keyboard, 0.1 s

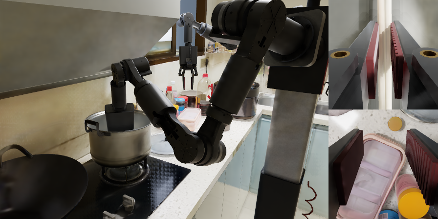R 130 291 1269, 2 99 -13, -100 1 -7, 36. L -168 439 838, -9 91 41, 98 0 21, 9. Camera 529, 0 31 95, 100 0 0

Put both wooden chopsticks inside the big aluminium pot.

R> z2 L> s1 z21
